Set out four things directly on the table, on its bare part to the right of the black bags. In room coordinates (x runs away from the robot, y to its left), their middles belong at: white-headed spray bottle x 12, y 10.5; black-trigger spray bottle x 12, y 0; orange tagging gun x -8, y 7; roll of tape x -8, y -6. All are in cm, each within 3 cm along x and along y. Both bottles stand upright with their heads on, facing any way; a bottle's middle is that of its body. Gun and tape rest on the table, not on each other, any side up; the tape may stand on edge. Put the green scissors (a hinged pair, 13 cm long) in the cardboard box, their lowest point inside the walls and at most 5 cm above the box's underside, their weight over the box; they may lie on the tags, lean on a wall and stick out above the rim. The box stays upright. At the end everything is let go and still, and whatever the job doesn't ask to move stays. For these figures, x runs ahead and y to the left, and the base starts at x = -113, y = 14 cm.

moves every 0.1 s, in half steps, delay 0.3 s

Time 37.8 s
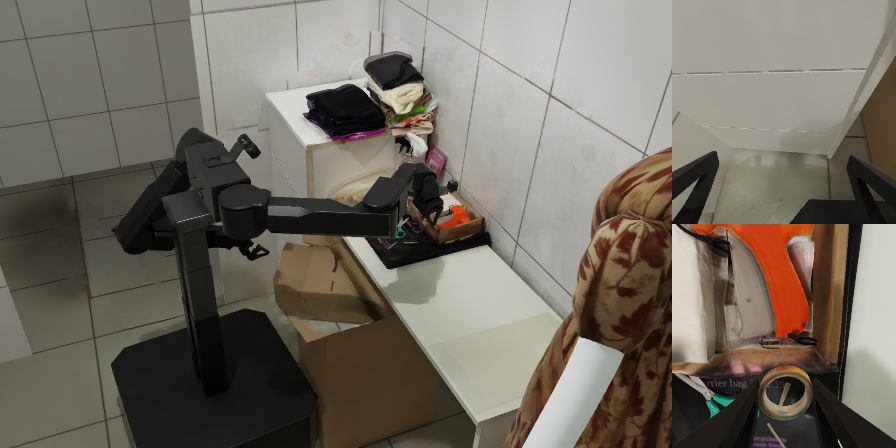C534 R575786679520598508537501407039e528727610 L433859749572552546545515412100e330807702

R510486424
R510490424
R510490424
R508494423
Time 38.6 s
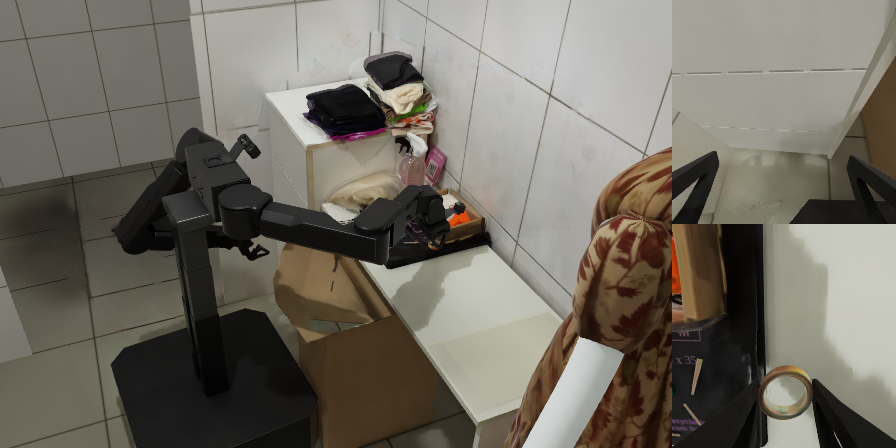C534 R576788649521597510537502407039e521727584 L433859749572552546545515412100e330807702

R507504420
R506504420
R506504418
R509504417
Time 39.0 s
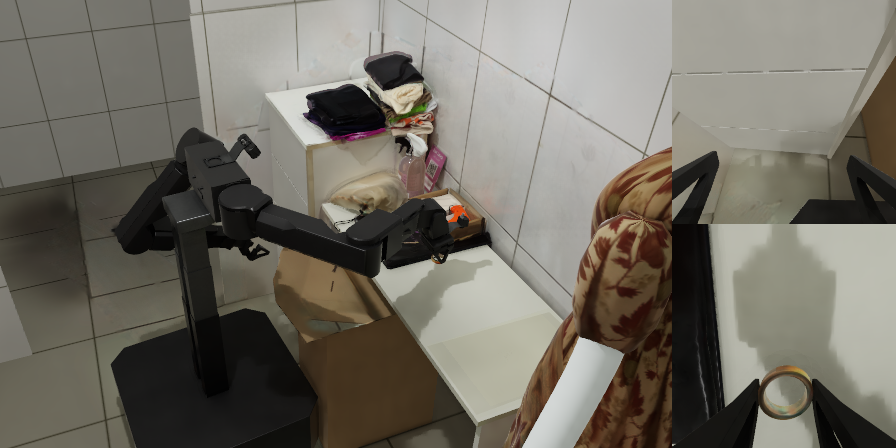C534 R577790637521597510537502407039e516728575 L433859749572552546545515412100e330807702

R509504417
R512504412497506496490
R512504412497506496490
R510506411499506497490
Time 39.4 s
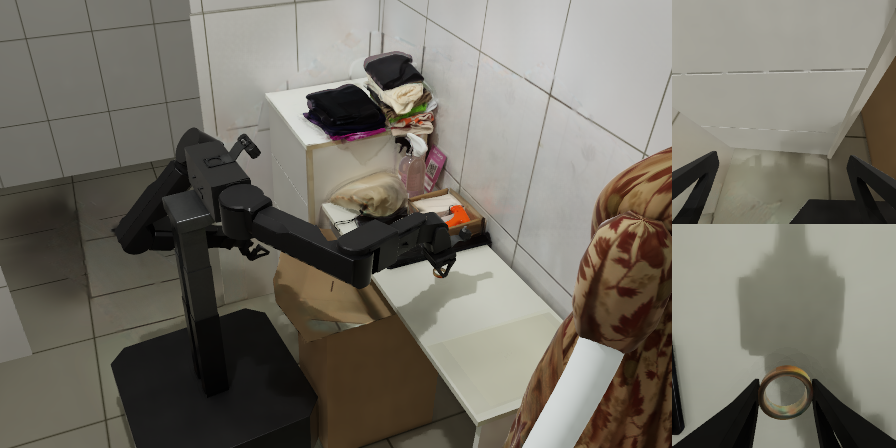C534 R577793622521597511539502408039e510729566 L433859749572552546545515412100e330807702

R509500439
R508506446496506498490
R508510454
R508516450
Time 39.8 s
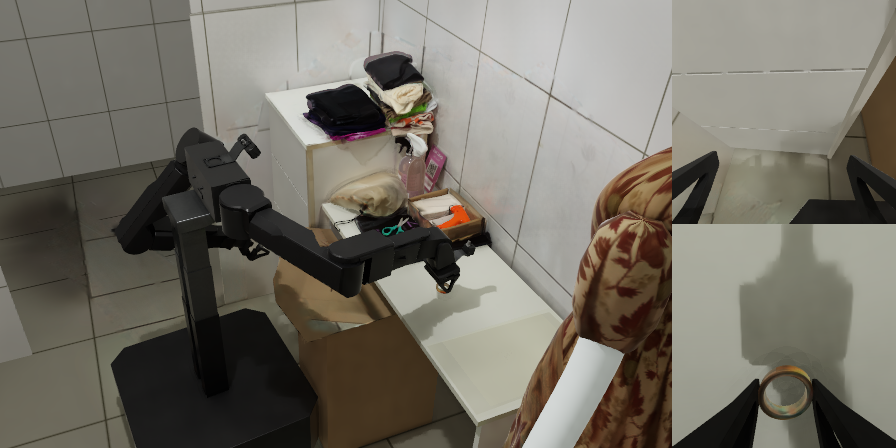C534 R577796608521597511538502408039e505730560 L433859749572552546545515412100e330807702

R507506456499506497490
R507506465
R506508476
R504512475
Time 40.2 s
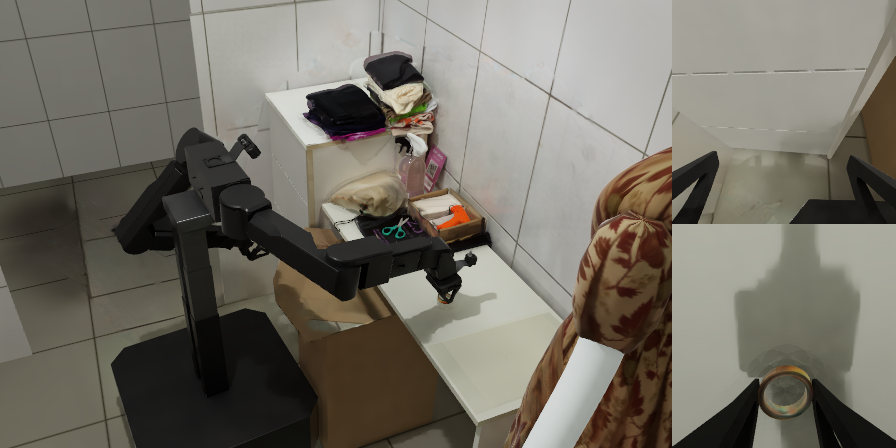C534 R578799602521597510538501408039e503731558 L433859749572552546545515412100e331807702

R504508475
R503504477
R503504477
R503504477
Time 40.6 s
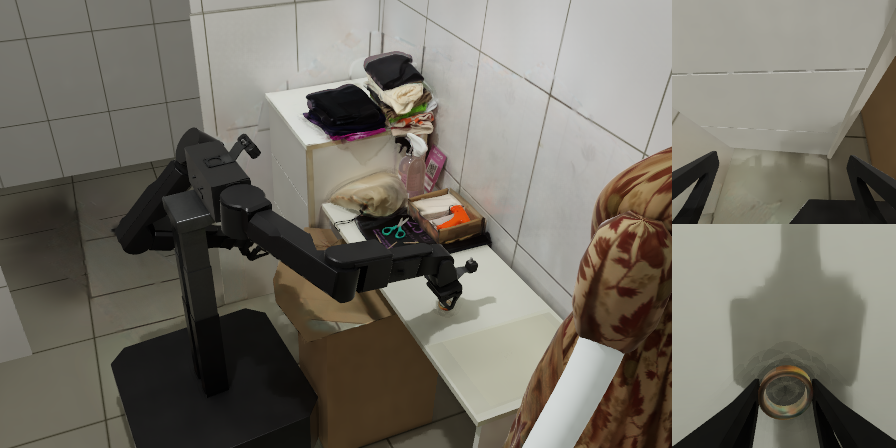C534 R578803599522597510538501408039e503731557 L433859749572552546545515412100e331807702

R503504477
R502502479
R499504479
R499502479
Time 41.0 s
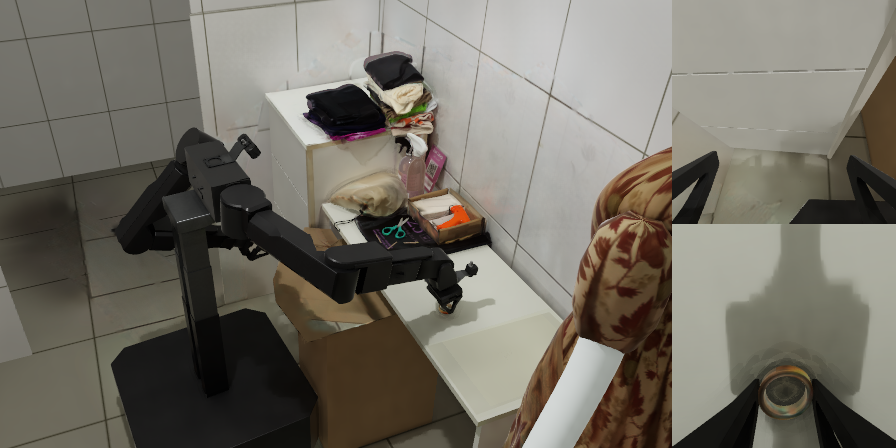C534 R578804598522597510538501408039e503732557 L433859749572552546545515412100e331807702

R498502481
R498502481
R498502481
R499502484
R500502487
R499502488
R498502490
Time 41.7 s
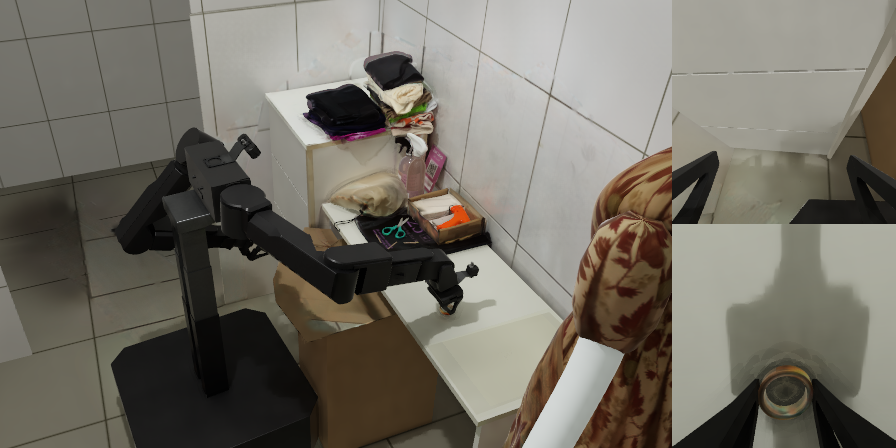C534 R579804597523597510538501408039e503732557 L433859749572552546545515412100e331807702

R498502490
R498502490
R497502492497502501522
R497502492497502501521
R498500495499500502516
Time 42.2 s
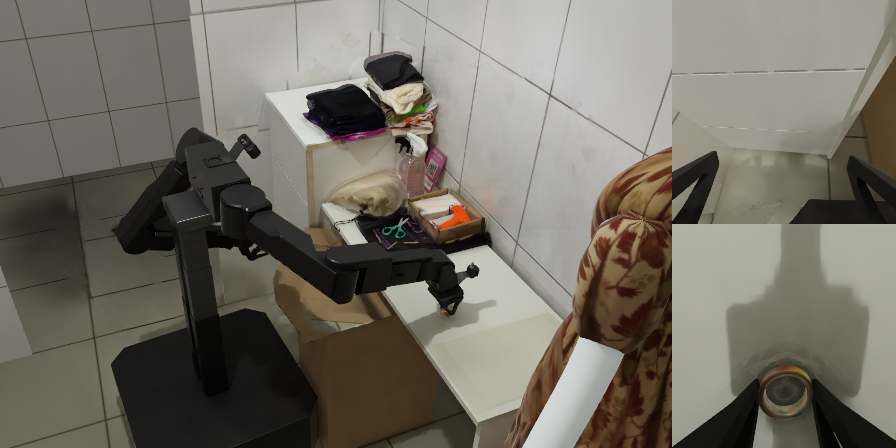C534 R579804596524597510538501407039e503732557 L433859749572552546545515412100e331807702

R507486504
R506486505
R506488505
R506488505
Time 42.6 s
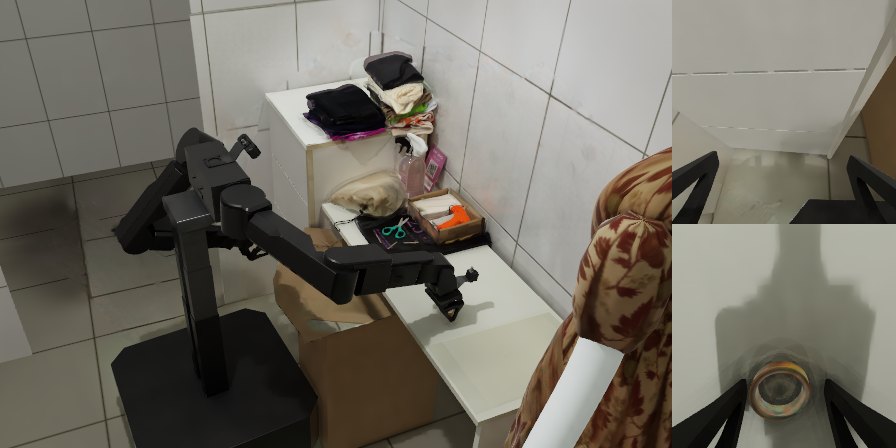C534 R578806595522597508537500407058e503732557 L433859749572552546545515412100e331807702

R504460506
R505430507
R511416531505498491500
R507428551503498490500
R500456574502494496500
R503466589503492495500
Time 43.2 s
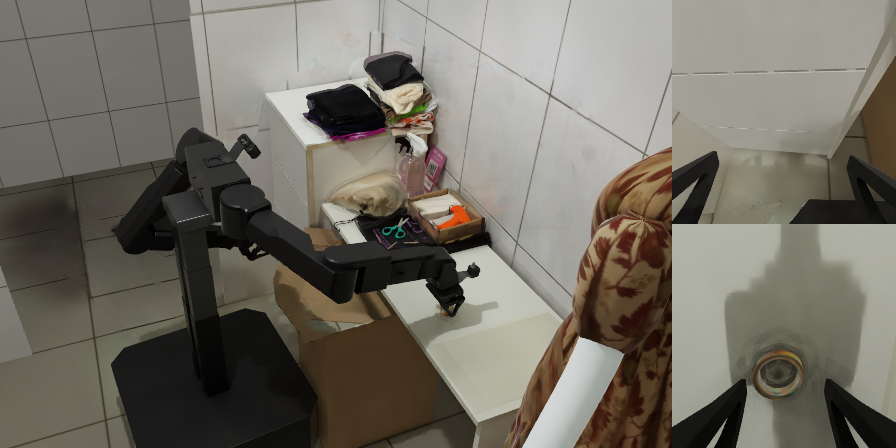C534 R578800594520598508535500406059e502731556 L433859749572552546545515412100e331807702

R502470600503490495500
R499470598503490495500
R502470593503492495500
R502470593503492495500
